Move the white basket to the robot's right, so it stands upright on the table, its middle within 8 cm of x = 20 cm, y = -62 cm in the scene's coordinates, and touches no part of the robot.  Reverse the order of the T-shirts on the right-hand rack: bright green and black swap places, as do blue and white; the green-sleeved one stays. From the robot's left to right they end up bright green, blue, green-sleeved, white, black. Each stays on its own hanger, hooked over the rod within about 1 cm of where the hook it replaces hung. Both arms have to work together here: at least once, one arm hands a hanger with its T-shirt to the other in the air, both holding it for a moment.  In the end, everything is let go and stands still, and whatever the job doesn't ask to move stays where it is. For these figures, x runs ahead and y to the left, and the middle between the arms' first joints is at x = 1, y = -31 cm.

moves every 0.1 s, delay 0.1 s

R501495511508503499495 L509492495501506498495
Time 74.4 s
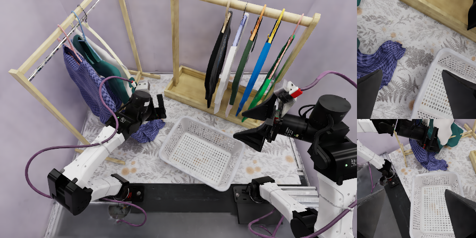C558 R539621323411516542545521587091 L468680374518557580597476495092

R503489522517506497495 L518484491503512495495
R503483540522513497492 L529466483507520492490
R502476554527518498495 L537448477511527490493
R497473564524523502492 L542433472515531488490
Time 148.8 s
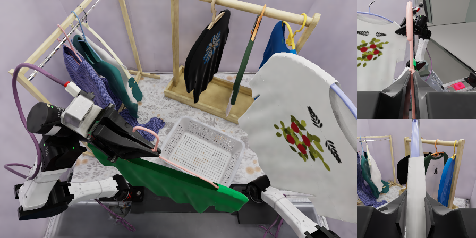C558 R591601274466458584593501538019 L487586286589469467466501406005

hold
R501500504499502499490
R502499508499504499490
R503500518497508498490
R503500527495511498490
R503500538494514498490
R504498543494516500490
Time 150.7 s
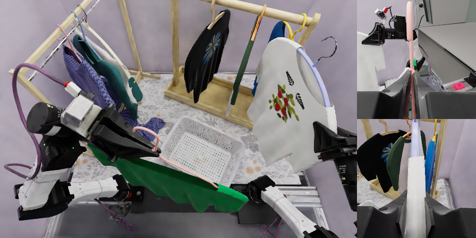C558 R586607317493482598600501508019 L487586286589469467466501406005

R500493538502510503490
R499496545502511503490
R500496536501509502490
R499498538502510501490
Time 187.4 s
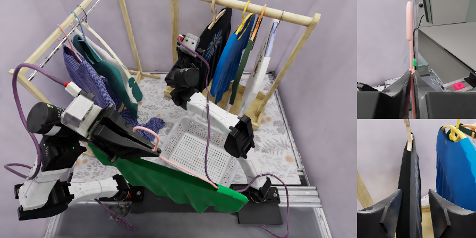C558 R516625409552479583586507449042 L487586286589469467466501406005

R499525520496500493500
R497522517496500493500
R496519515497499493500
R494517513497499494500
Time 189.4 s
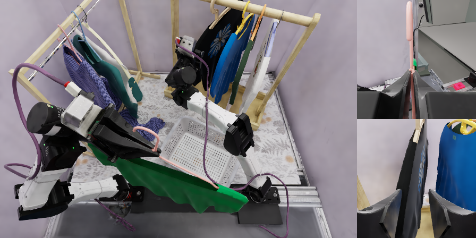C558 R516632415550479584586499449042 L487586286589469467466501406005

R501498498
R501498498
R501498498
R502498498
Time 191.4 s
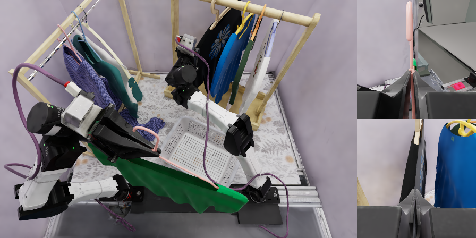C558 R516630415551480584585499448000 L487586286589469467466501406005

R500496500
R500495500
R500495500
R500495500
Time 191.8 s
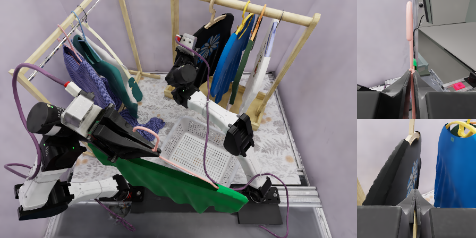C558 R516630415551480584585499448000 L487586286589469467466501406005

R500496500
R499498501
hold
hold
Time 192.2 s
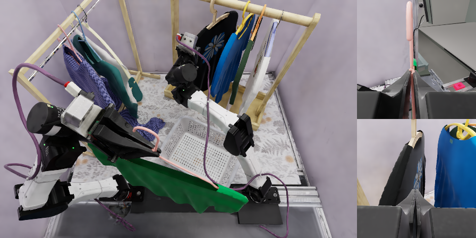C558 R516628414551480584585500448000 L487586286589469467466501406005

R498502501
R498503501
R498503501
R498503502
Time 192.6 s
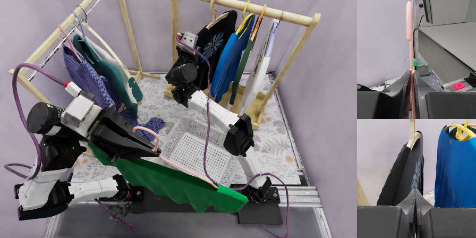C558 R516628414551480584585501448000 L487586286589469467466501406005

R499503502
R499503501
R498503501
R498503501
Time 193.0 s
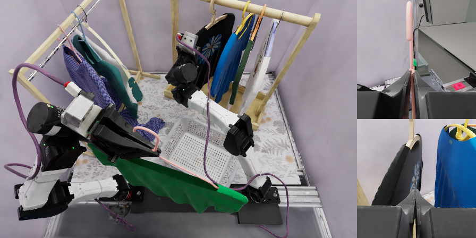C558 R516628414551480584585501448000 L487586286589469467466501406005

R498503501
R499503501
R499502501
R499502501
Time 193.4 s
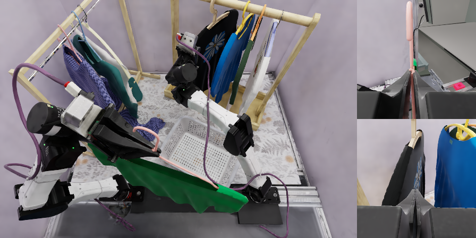C558 R516628414551480584585500448000 L487586286589469467466501406005

hold
hold
hold
hold
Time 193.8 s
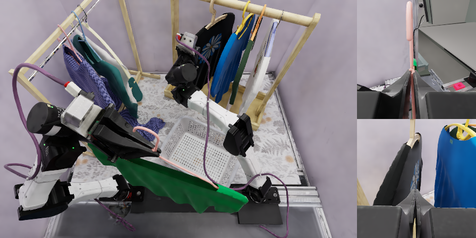C558 R516629414551480584585500448000 L487586286589469467466501406005

hold
hold
hold
hold
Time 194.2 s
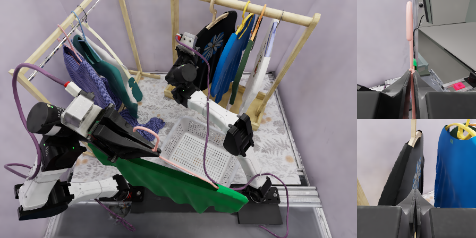C558 R516629414551480584585500448000 L487586286589469467466501406005

hold
hold
hold
hold
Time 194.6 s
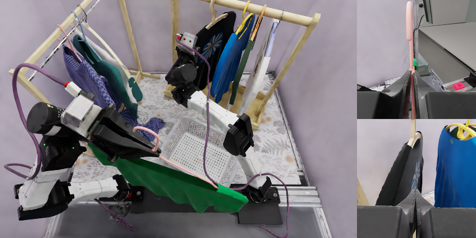C558 R516629414551480584585500448000 L487586286589469467466501406005

hold
hold
hold
hold
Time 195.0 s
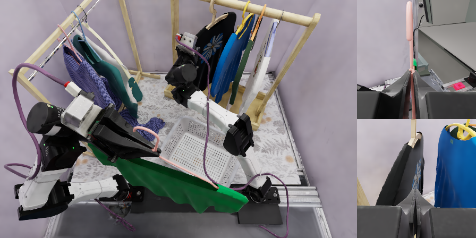C558 R516629414551480584585500448000 L487586286589469467466501406005

hold
hold
hold
hold
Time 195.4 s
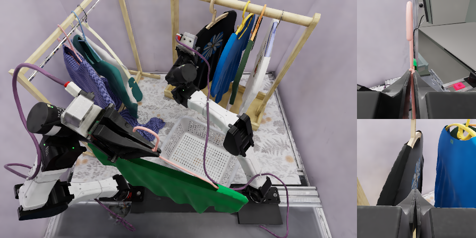C558 R516629414551480584586500448000 L487586286589469467466501406005

hold
hold
hold
hold
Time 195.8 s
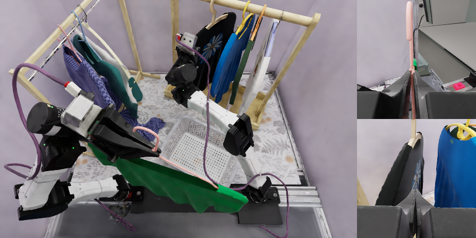C558 R516629414551480584586500448000 L487586286589469467466501406005

hold
hold
hold
hold
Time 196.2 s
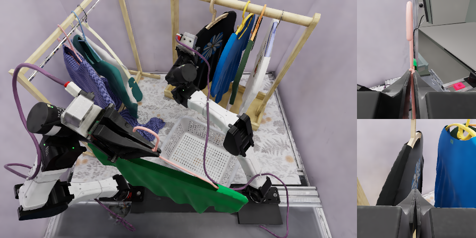C558 R516629414551480584586500448000 L487586286589469467466501406005

hold
hold
hold
hold
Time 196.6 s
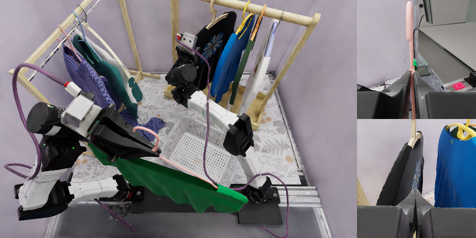C558 R516629414551480584586500448000 L487586286589469467466501406005

hold
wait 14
R499496494
R497493488500502499500
R490488481499501499500
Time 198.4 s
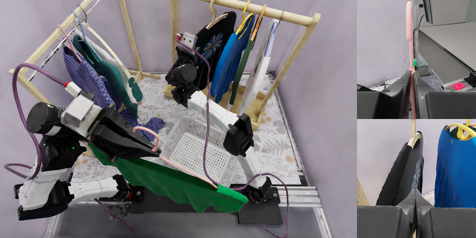C558 R516629414551480584585500448000 L487586286589469467466501406005

R482483475499499499500
R478474474500495501500
R480467476500493502500
R485464480499492503500
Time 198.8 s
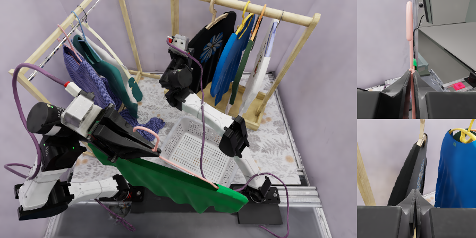C558 R509626410547478586587496451000 L487586286589469467466501406005

R486464484499490502500
R487467484499489502500
R488467483500489502500
R495468483501491504540
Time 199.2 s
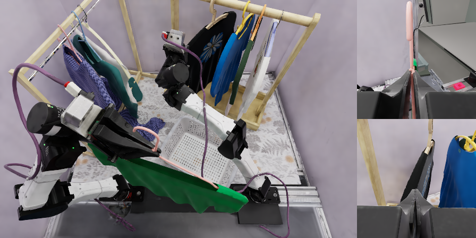C558 R504620407541479589590496457000 L487586286589469467466501406005

R503466483503494506540
R507472487503496506540
R510474488503498506524
R511473487504498506520
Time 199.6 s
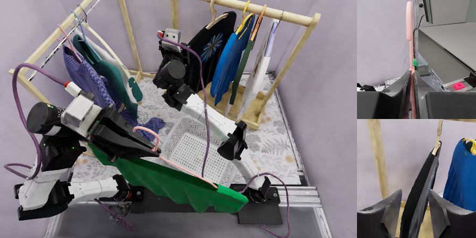C558 R500618405535481592593493463046 L487586286589469467466501406005

R512472487504499507511
R511473487504499507500
R512473487504499507500
R510476488504499506500
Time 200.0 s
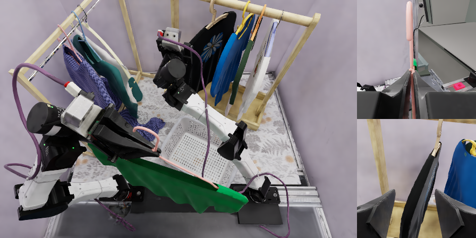C558 R501617405535480592593494464061 L487586286589469467466501406005

R508483491502499504500
R506489494501499503500
R504495497
R500500500
